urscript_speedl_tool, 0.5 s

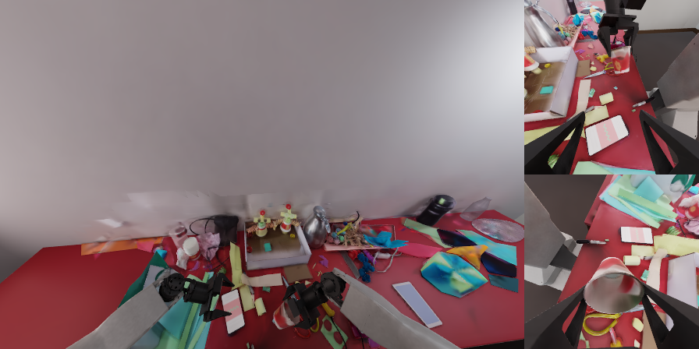R 110 734 180, -63 76 -16, -39 -13 91, 76. L -117 687 203, 84 55 1, 1 0 -100, 82. Base. Camera 894, 0 55 84, 100 0 0

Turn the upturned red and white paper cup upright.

speedl(in_tool([-0.009, -0.044, 0.054, 0.37, -1.02, -0.37]), a=5) # right
rq_move(52) # right
speedl(in_tool([-0.005, 0.004, -0.003, 0.00, -0.04, -0.01]), a=5) # left
rq_move(23) # left
set_base([0.000, 0.000, 0.000])
